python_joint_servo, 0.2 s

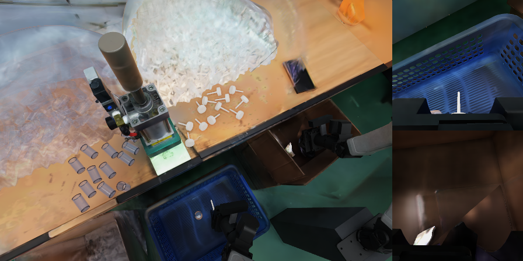R joints -28 137 49 31 -11 -15, 340 -463 -185, 55 -9 -83, -16 -99 -1, 54. L joints -53 132 44 35 -34 -14, 289 64 -141, 75 -6 -65, -32 -90 -28, 29. Camera 336 126 716, 32 -18 -93, -48 -88 0
right.servo_j([-0.490, 2.391, 0.847, 0.544, -0.186, -0.266])
right.gripper.move(0.054)
left.servo_j([-0.930, 2.308, 0.772, 0.614, -0.601, -0.251])
left.gripper.move(0.029)

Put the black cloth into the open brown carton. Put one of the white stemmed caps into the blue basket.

right.servo_j([-0.488, 2.453, 0.890, 0.608, -0.198, -0.268])
right.gripper.move(0.013)
left.servo_j([-0.937, 2.364, 0.766, 0.700, -0.634, -0.258])
left.gripper.move(0.000)
